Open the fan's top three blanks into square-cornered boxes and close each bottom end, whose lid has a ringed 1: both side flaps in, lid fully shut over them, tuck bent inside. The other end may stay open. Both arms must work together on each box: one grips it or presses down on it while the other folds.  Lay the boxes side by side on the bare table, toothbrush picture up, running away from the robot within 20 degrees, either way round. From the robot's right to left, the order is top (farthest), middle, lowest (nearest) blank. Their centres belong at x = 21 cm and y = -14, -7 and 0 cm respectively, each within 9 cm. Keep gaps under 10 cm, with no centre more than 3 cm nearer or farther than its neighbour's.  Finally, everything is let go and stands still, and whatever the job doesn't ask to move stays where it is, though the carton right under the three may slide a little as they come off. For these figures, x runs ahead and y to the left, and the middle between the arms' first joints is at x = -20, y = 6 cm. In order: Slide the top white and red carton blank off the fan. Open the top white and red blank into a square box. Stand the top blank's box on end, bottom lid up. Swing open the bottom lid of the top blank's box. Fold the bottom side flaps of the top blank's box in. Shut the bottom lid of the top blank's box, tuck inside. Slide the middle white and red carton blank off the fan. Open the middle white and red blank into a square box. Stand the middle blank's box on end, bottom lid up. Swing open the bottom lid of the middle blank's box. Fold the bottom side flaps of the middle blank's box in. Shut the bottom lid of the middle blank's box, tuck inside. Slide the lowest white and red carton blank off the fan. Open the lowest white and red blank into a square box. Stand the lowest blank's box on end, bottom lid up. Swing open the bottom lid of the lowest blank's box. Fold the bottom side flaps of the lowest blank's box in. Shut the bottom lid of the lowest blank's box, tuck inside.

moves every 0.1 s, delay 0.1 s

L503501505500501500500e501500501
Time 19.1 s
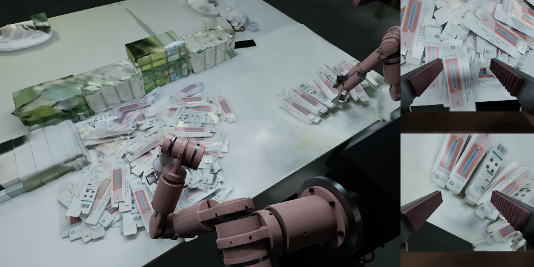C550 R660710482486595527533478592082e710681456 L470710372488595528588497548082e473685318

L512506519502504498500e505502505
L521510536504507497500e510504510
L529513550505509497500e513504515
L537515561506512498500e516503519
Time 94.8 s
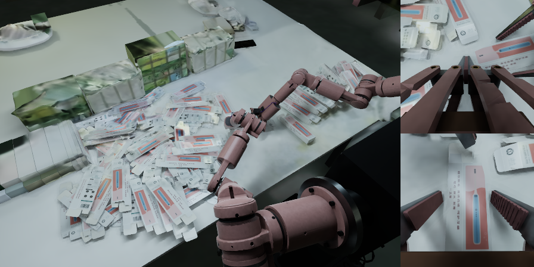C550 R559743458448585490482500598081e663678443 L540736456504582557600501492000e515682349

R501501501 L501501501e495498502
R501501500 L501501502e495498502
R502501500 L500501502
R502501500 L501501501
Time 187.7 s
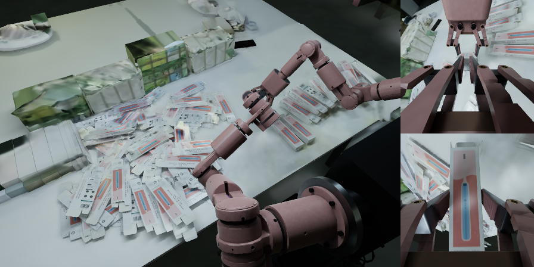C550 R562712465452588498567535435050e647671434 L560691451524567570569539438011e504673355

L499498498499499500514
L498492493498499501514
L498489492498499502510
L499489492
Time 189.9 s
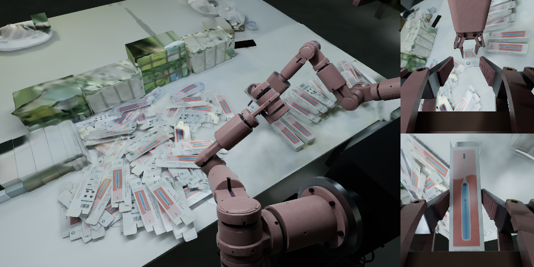C550 R564714461459591504577538449050e648673433 L559679442520572566568538438050e506665360

R517517484519481489490e509510497
R519518482521479489490e511512498
R521519479521477488490e512512498
R522518478521476488490e512511498
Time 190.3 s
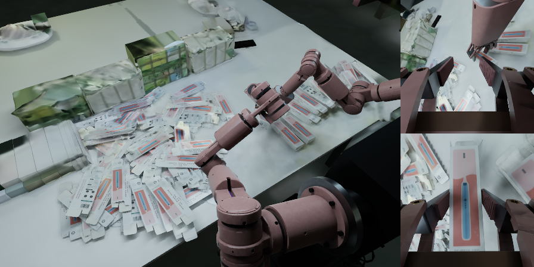C550 R573722454471593522594532488050e652677432 L559679442520572566568538438050e506665360

R522517477521476488490e513511499
R521516476519476489490e512509500
R521515477516478490490e512509500
R520512480514481492490e511508500
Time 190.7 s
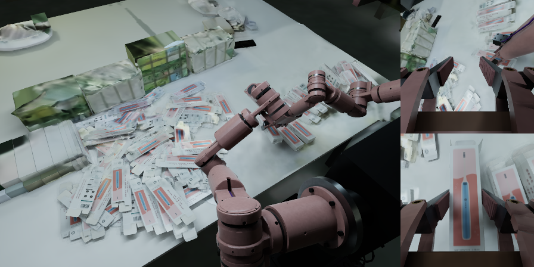C550 R583729443475588540594511533050e657681432 L559679442520572566568538438050e506665360

R516510482511483493490e509506501
R513508487508488495490e507504501
R507504493504493498490e504503501
R503502498501497499490e502501500
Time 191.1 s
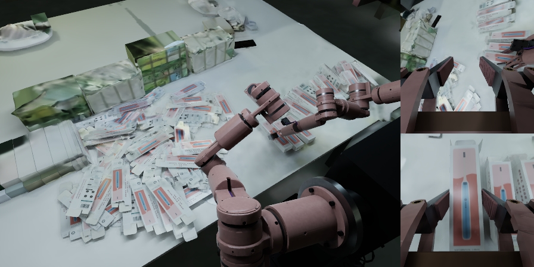C550 R587732438474585545588502548050e660683432 L559679442520572566568538438050e506665360

hold
hold
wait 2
R500506500
R500512499500501499490
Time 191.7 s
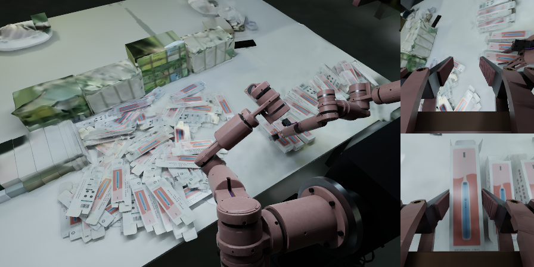C550 R588734438474585545588501548050e661684432 L559679442520572566568538438050e506665360

R501513499
R500511499
R500510499
R501507500
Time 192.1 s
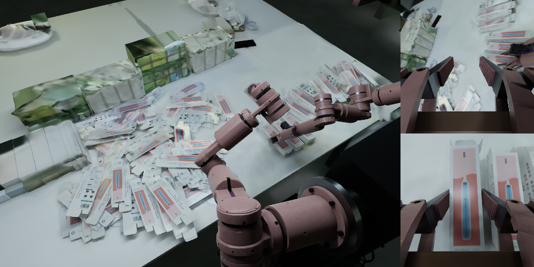C550 R588738438475585546588501547050e662685431 L559679442520572566568538438050e506665360

R501505500
R500503500500500500514
R500501500500500500509
R500500500500500500507
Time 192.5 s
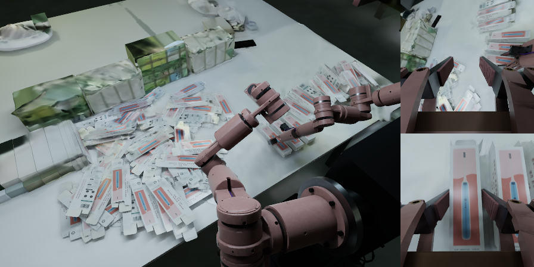C550 R588739438475585545588501548058e663686430 L559679442520572566568538438050e506665360

hold
hold
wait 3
R500494500
R500488500
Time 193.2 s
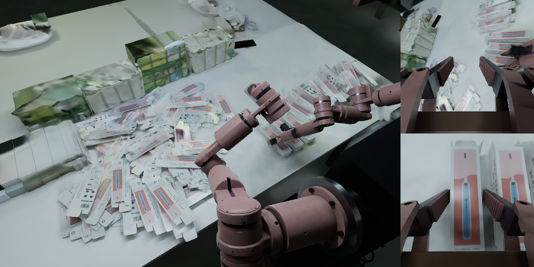C550 R588739438475586545588500547058e662685431 L559679442520572566568538438050e506665360

R499486500
R499486500
R500490500
R500490500
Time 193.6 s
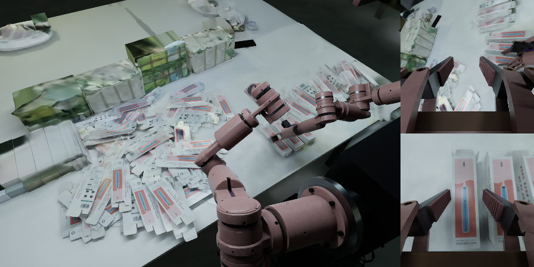C550 R588734438475586545588500547058e660684431 L559679442520572566568538438050e506665360

R499487500
R499486500
R499486500
R499490500
